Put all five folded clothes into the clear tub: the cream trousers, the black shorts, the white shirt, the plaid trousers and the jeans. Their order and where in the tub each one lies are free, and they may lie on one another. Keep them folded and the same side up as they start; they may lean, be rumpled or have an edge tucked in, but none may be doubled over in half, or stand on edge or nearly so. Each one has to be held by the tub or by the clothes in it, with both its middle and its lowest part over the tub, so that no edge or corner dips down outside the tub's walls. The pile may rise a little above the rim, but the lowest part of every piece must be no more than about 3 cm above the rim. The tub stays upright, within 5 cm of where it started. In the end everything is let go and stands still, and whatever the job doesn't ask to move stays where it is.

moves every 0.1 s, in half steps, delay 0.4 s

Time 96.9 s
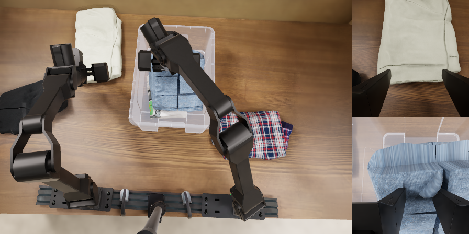C571 R497690362500592540600502496028 L422705364499580560599495509064

R499520522
R502518524
R502518524
R501518522
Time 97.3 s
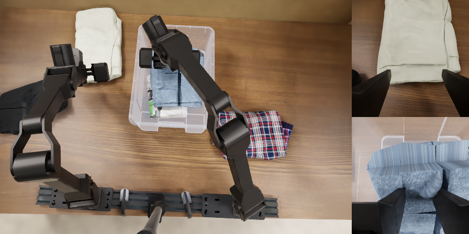C571 R497693366500592540600502496028 L422705364499580560599495509064

R501520522
R499516518
R499518518502500502500
R501520520
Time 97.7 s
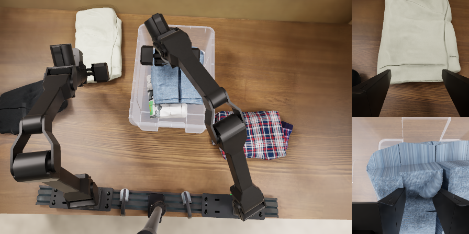C571 R497697371500592540600502496028 L422705364499580560599495509064

R501524520502498500500
R501524520504498500500
R499522520
R499526518
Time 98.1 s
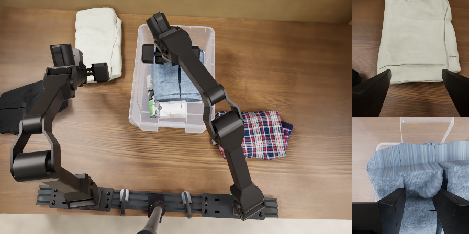C571 R498701375499591541600502496028 L422705364499580560599495509064

R501524518502500502500
R501516514
R500522506498498504500
R498526500494496506500
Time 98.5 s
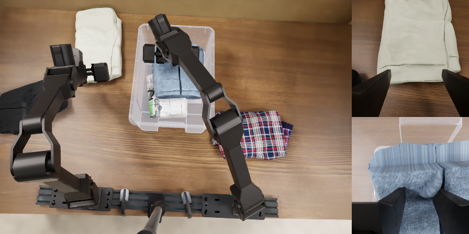C571 R498706379499591542600502497028 L422705364499580560599495509064

R498534496493494509500
R500536496493496509500
R500536496492496507500
R501528488490498505500
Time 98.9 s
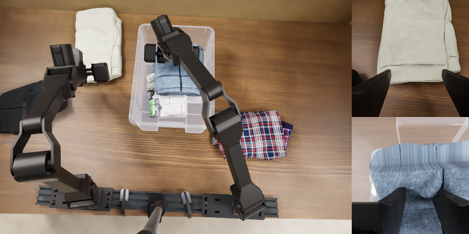C571 R498709381497590543600505498028 L422705364499580560599495509064

R501522480490498501504
R498520476488498501504
R500522476488500501500
R499520478488500501500
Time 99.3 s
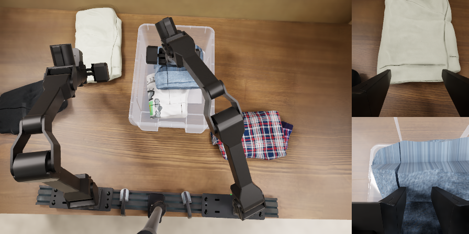C571 R498714381490591540599511500026 L422705364499580560599495509064

R498524476488498499500
R499524480490498499500
R499524480492500499500
R499522478492500499504
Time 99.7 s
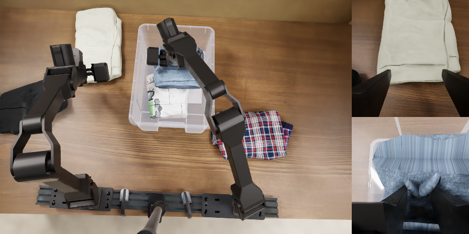C571 R498714379489592537599512499024 L422705364499580560599495509064

R499522478490498499500
R501524478490498499500
R501520478492500499500
R501522478492500499500
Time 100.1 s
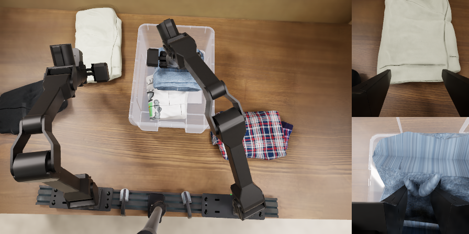C571 R498714377488593536599513499024 L422705364499580560599495509064

R499524478492498499500
R499524478492498499500
R501524478490500499500
R501526478490500497500
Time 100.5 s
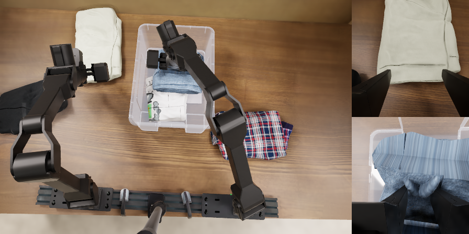C571 R498714375488593534599513499024 L422705364499580560599495509064

R499524478490498499500
R500526476492498499500
R503526478492500497500
R501524482492500497500
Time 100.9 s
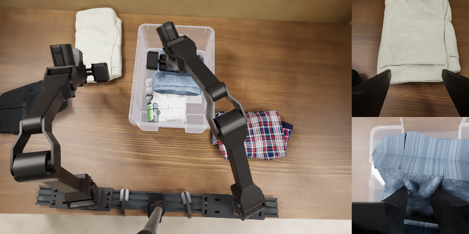C571 R497714374488593534599513499023 L422705364499580560599495509064

R501524486492500499500
R501522488492498499500
R501526486492498497500
R501522488492500497500
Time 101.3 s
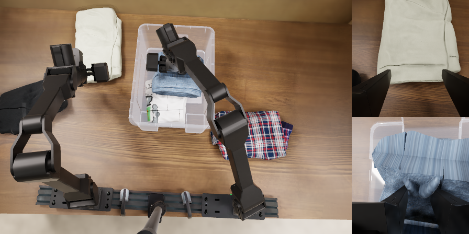C571 R497714372488594533599513499023 L422705364499580560599495509064

R501524486492500499500
R501522488494498498500
R501524486494498498500
R501524488492500497500
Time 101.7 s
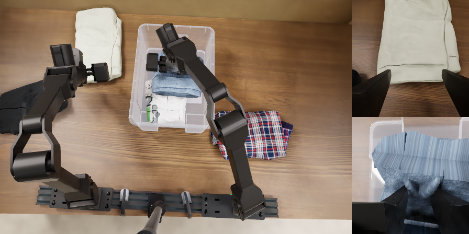C571 R497714372488594532599513499023 L422705364499580560599495509064

R501522488492500497500
R501522488494500498500
R503524488494498498500
R501524486494498498500
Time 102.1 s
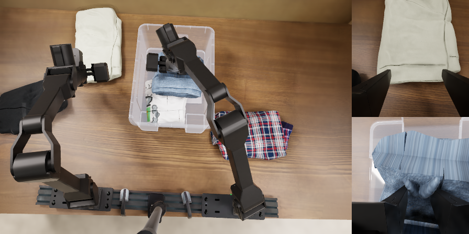C571 R497714372487594532599514499023 L422705364499580560599495509064

R501522488492500499500
R501524486492500497500
R501522488494498496500
R501522488494498498500
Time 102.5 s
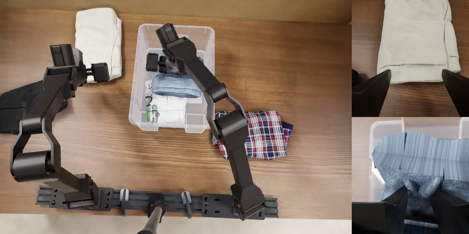C571 R497714372487594533599514499023 L422705364499580560599495509064

R501524488492498499500
R501522488492500499500
R503522488494500496500
R501522488494500496500
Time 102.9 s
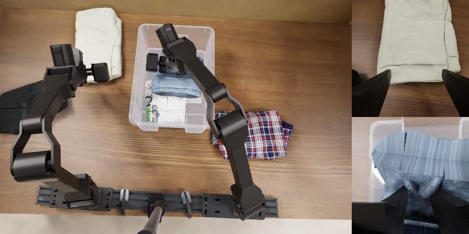C571 R497714372488594533599513499023 L422705364499580560599495509064

R501524488492498499500
R501524488492498499500
R501522488494500498500
R501524488494500496500
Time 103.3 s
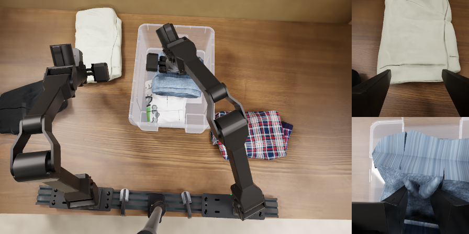C571 R497714372487594532599514499023 L422705364499580560599495509064

R503522488494500496500
R501522488492500499500
R501524488492498497500
R501524488494498496500
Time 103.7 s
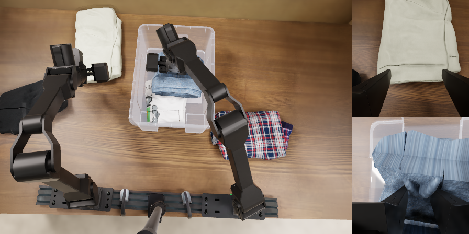C571 R497714372487594532599514499023 L422705364499580560599495509064

R503524488494500498500
R501522488492500499500
R501522486492500499500
R503522488494500496500
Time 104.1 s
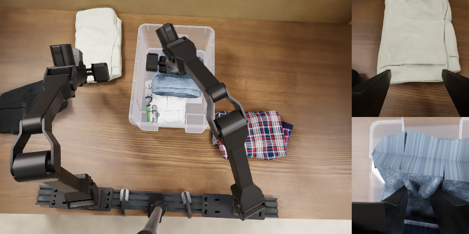C571 R497714372488594532599513499023 L422705364499580560599495509064

R501524488494498496500
R501524488492498499500
R501522488492500499500
R503522490494500498500
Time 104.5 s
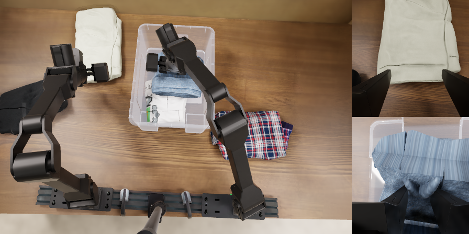C571 R497714372488594532599514499023 L422705364499580560599495509064

R501522488494500496500
R501524488494500496500
R501522488492498499500
R501522488492498499500
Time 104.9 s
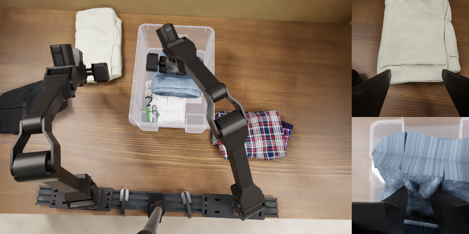C571 R497714372487594532599514499023 L422705364499580560599495509064

R501522490494500498500
R501524488494500498500
R501524486492500497500
R503524488492498497500
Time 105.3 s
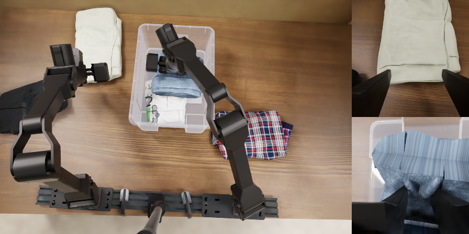C571 R497714372488594532599514499023 L422705364499580560599495509064

R501522490494498498500
R501522488494500498500
R501524488494500496500
R501522488494500498500
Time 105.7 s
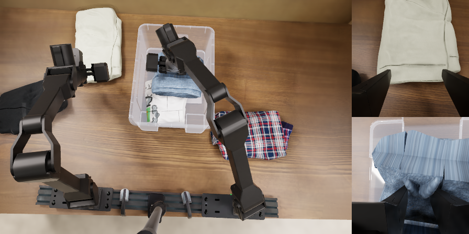C571 R497714372488594532599513499023 L422705364499580560599495509064

R501522488492498499500
R501522488492498499500
R501522488494500496500
R503524488494500496500
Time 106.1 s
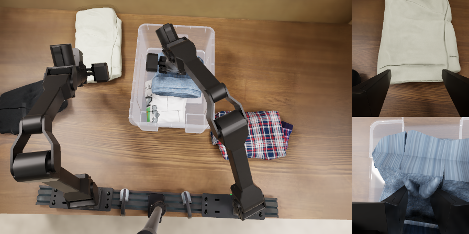C571 R497714372488594532599513499023 L422705364499580560599495509064

R503524488494500498500
R501524488492500499500
R501524490492500497500
R503522490494498496500
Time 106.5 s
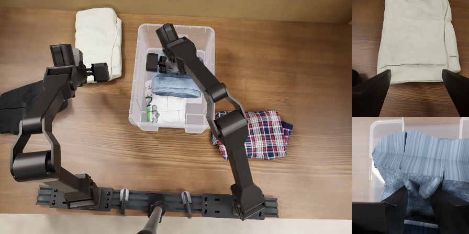C571 R497714372488594532599513499023 L422705364499580560599495509064

R501522488494498498500
R501524488492500499500
R501522488492500499500
R501522488494500498500
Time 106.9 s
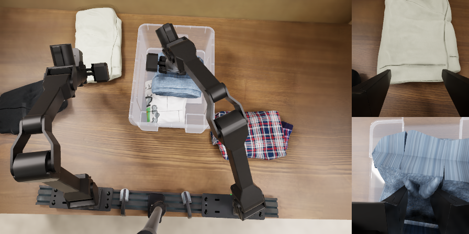C571 R497714372488594532599513499023 L422705364499580560599495509064

R503524490494500496500
R503524488494498496500
R501522488494500498500
R501522488492500499500
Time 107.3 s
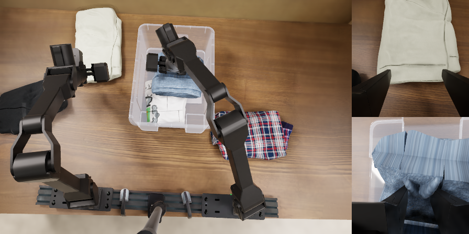C571 R497714372488594532599514499023 L422705364499580560599495509064

R501524488492500499500
R501524490494498498500
R501524488494498496500
R501522488492498497500
